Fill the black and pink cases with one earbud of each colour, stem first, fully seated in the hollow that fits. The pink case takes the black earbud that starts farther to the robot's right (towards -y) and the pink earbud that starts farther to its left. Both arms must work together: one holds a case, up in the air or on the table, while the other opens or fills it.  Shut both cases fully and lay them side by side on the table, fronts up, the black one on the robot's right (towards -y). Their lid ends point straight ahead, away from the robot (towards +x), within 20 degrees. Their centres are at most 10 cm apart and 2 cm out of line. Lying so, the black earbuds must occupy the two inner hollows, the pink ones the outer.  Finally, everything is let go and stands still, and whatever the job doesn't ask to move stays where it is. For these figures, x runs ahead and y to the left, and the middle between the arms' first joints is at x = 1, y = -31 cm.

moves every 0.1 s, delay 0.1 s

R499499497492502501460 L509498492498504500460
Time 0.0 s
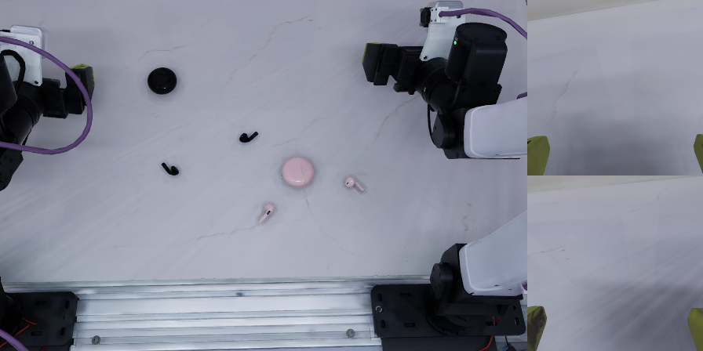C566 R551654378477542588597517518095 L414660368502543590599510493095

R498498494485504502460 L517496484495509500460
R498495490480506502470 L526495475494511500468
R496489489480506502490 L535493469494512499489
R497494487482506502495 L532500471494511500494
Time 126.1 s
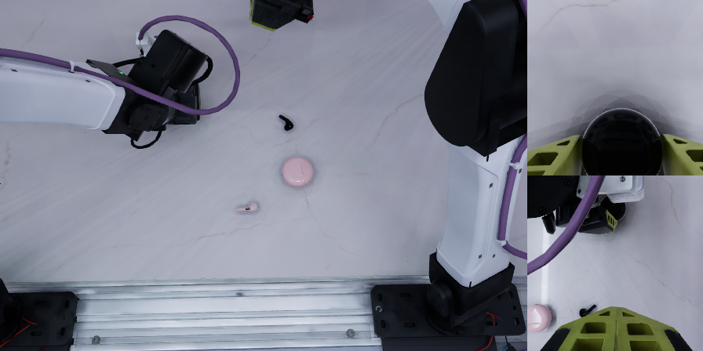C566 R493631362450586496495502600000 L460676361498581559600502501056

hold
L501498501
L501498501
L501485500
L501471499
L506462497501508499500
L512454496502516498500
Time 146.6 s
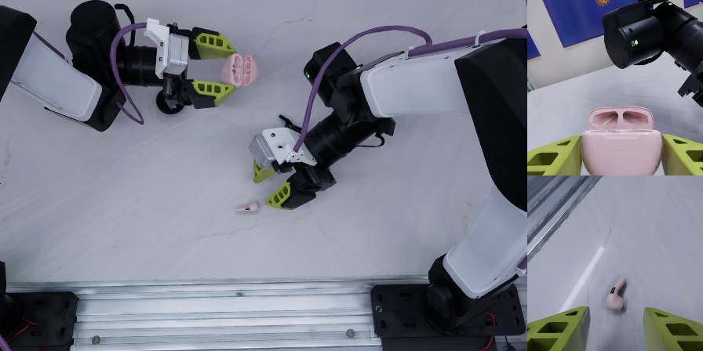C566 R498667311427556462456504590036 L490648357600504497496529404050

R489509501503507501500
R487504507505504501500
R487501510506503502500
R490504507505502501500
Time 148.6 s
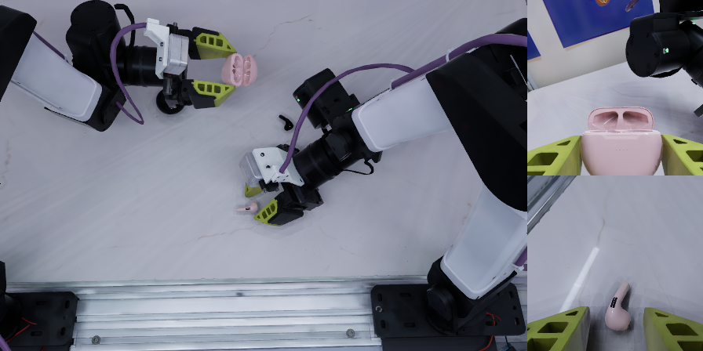C566 R493673310424556467461502592036 L490648357600504497496529404050

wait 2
R498498500
R498498500
R499498500
R499498501
R499498501
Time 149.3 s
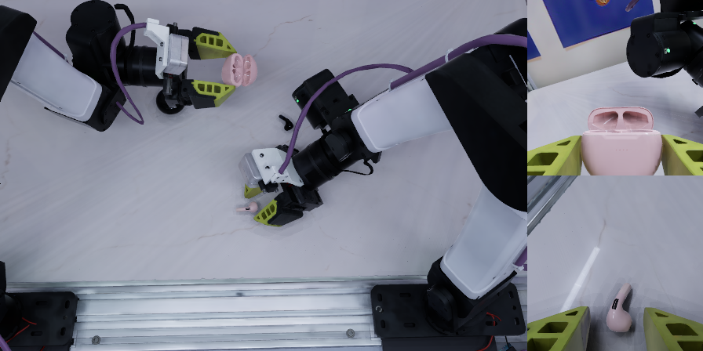C566 R493673310425557467461502592036 L490648357600504497496529404050

R499498501500500500495
R499498501500500500495
R499498501501500500494
R499498502501500500494
R499498502501500501494
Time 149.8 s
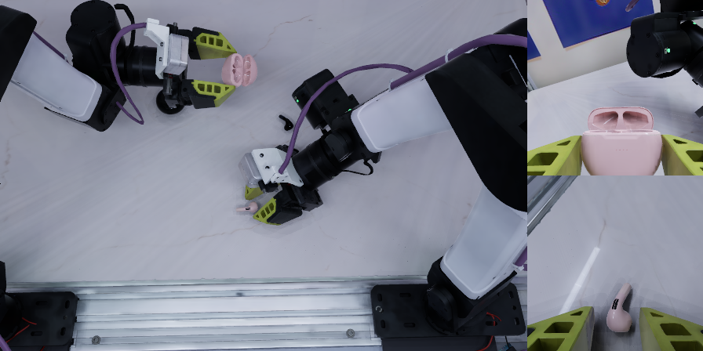C566 R493673310425557467461502592028 L490648357600504497496529404050

R499498502501500501494
R499498502501500501494
R499498502501500501494
R499498502501500500494
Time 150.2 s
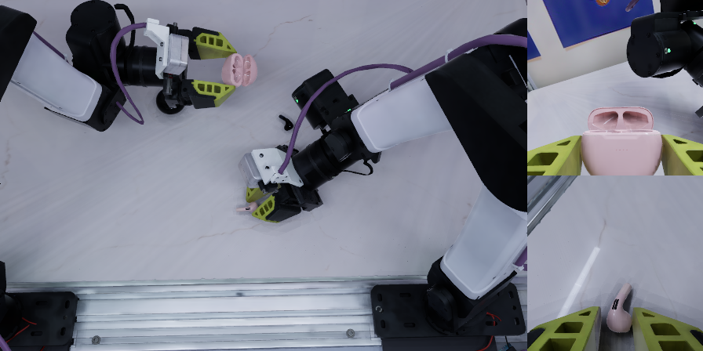C566 R493673310425557467461502592021 L490648357600504497496529404050

R499498502501500500494
R499499502501500500494
R500499501500500500494
R500499500500500500495
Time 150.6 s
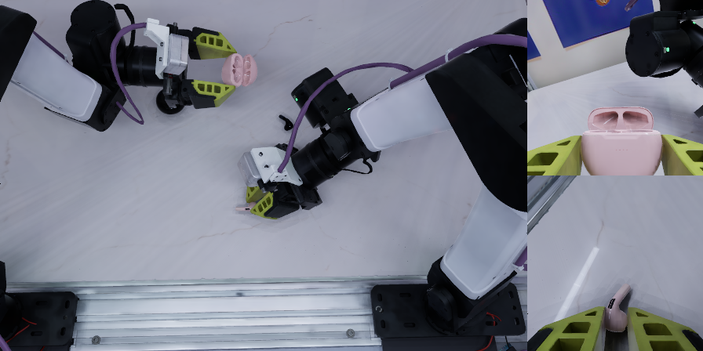C566 R493673310425557467461502592015 L490648357600504497496529404050

R500500500500500500495
R500500500500500500507
hold
hold
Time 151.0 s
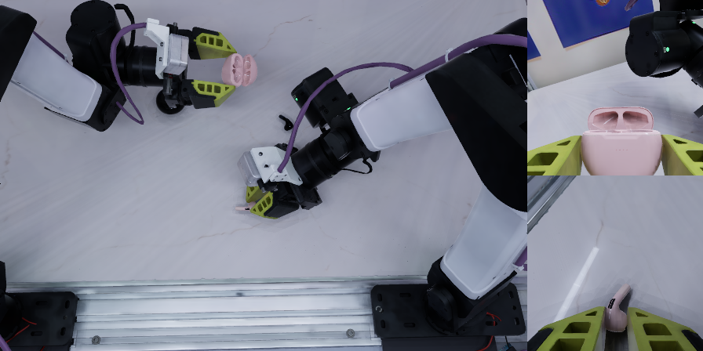C566 R493673310424557467461501592015 L490648357600504497496529404050

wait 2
R501486504502499497500
R502472508505498494500
R504456518507497491500
R509449523508496488500
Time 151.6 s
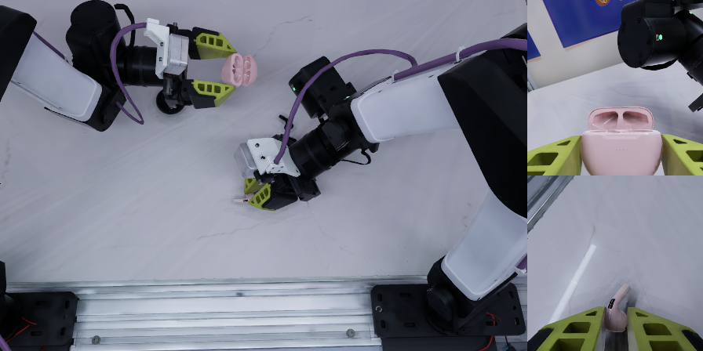C566 R492667314425559469461498592015 L490648357600504497496529404050

R515452528506496484500
R521458529504496480500
R525463534504496478500
R525469536503495477500
